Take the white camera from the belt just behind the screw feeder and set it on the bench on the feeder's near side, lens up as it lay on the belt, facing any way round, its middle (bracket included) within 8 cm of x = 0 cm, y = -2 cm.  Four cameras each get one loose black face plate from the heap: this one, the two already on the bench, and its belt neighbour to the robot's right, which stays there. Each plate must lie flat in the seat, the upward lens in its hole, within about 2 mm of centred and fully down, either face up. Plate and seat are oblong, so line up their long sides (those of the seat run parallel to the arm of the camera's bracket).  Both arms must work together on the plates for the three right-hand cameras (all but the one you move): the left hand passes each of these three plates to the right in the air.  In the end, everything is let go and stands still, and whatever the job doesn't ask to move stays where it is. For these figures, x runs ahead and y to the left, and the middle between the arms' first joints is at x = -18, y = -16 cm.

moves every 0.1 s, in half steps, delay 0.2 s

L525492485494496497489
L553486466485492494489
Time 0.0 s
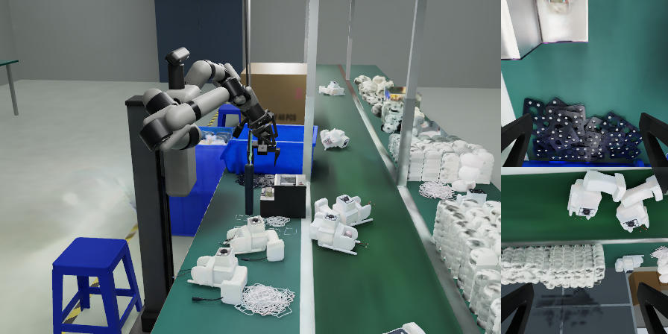C520 R520621649558581494514498599089e429599596 L513677741500600501401500511089e467588800

L543488473487494495494
L535494468488494497500
L546492463483490496500e527508485
L566484457481488492500e530510483
L545484469489494493500
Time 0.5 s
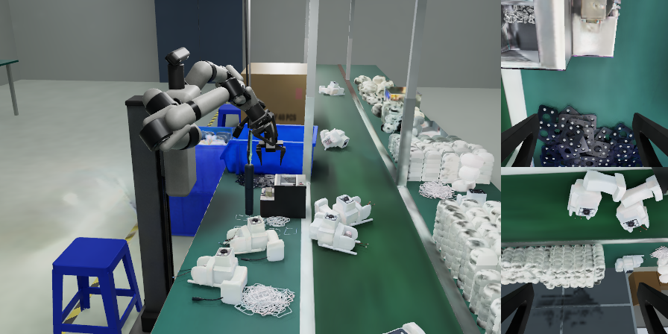C520 R520621649558581494514498599089e429599596 L524674735503599490400504502077e470590799

L547486467487494493500
L554490462483492496500
L568488456481490492500
L538496466487494495500
L536500466488494497500
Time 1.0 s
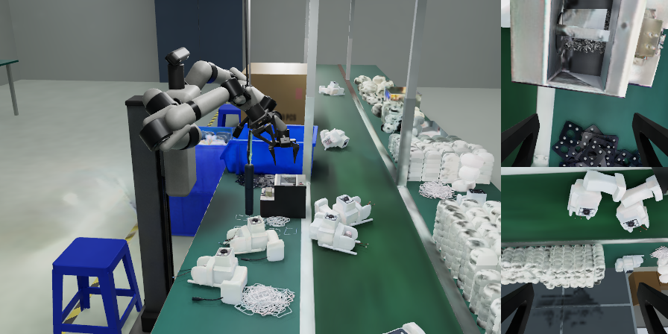C520 R520621649558581494514498599089e429599596 L538670727510597478401509494077e476594795

L552498460483490496500
L567494452481488492500
L538500464485494496500
L536506466486494498500
L552506462483490496500
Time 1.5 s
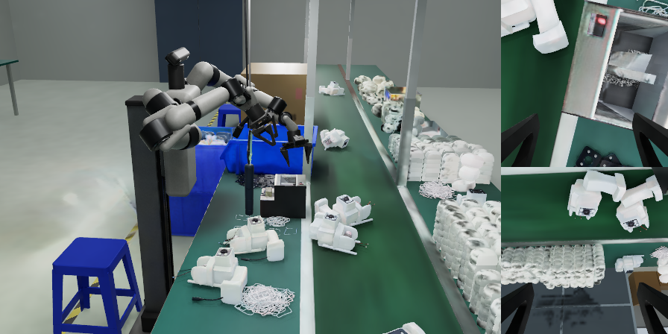C520 R520621649558581494514498599089e429599596 L550669719516593468402512486077e482602791

L565504455481488492500
L536504460485494496500
L536508464486494498500
L554510460483490496500
L565512455481488494500
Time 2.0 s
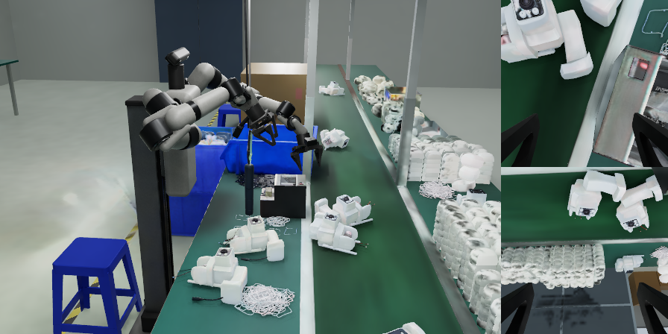C520 R520621649558581494514498599089e429599596 L562670712521588458403513477077e486610785

L538510464487494495500
L538516466487492495500
L550520460483490492500
L554526458481488492500
L530522464488492497500
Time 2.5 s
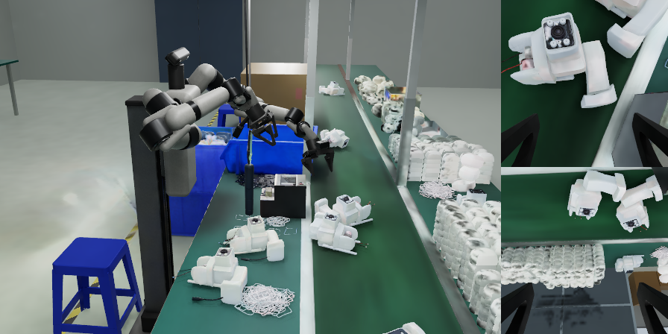C520 R520621649558581494514498599089e429599596 L575673704530581449407513467077e490618778

L523522471492494497500
L523520473489494495500
L517524476489492495500
L512526481494494497500
L510518485496496496500
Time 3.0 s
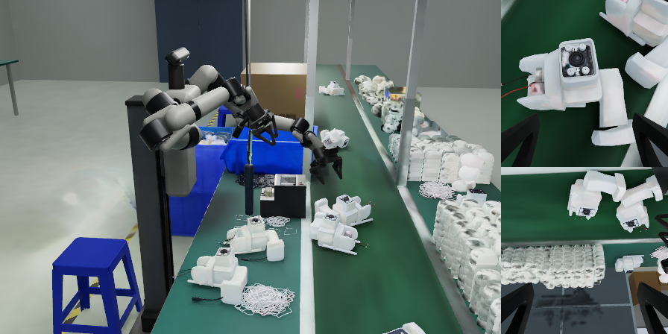C520 R520621649558581494514498599089e429599596 L581679697535574443409512461077e491626770

L511508489496496496500
L509506491
L509508493498496498500
L507508493
L507508493496496498500
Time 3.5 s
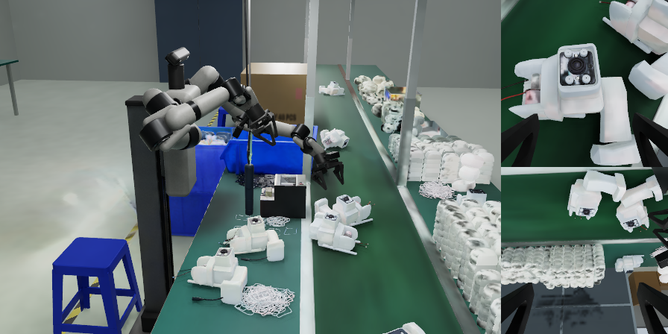C520 R520621649558581494514498599089e429599596 L583683694536572441410512458077e491629767

L507508493
L507510493498496498500
L507506493
L506500495
L504498500
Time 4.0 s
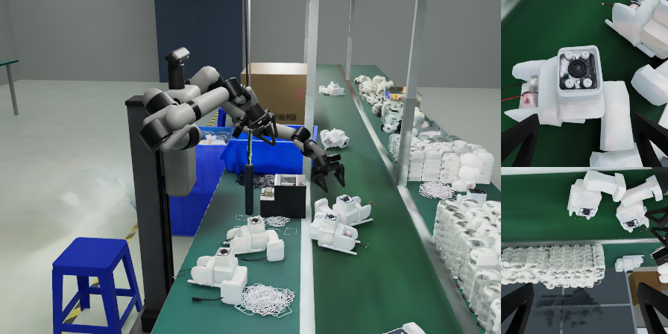C520 R520621649558581494514498599089e429599596 L583685693537571440410511457077e491631766

L504498502
L504498502
L504500502
hold
hold
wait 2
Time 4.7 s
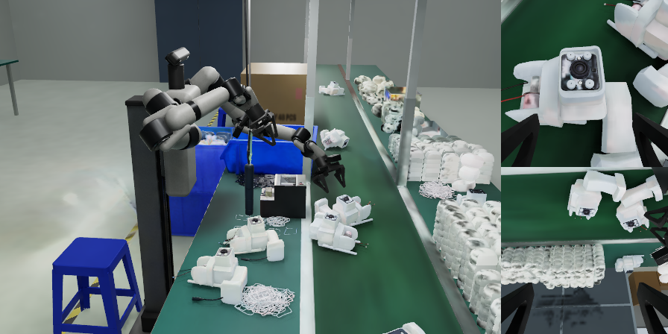C520 R520621649558581494514498599089e429599596 L584685693539571441411512456077e492631763

hold
L510512485500496500500
L521524468500490498500
L523534453498492500500
L522536447496496500500
L518528462
L513516470
L508504485500502500460
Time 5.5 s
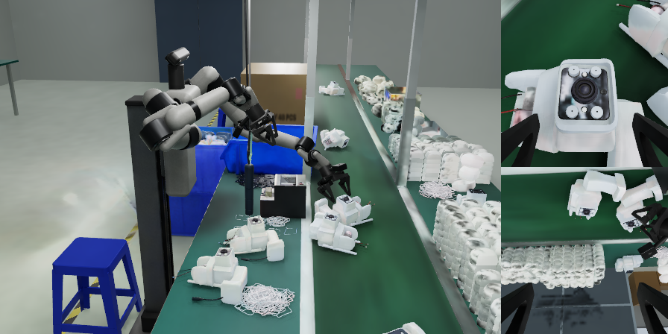C520 R520621649558581494514498599089e429599596 L589694685542571443414512450077e494633753

L503498494500502500460
L502494498500502500472
L500496498500502500483
L500496498500502500483
L500496498500502500483
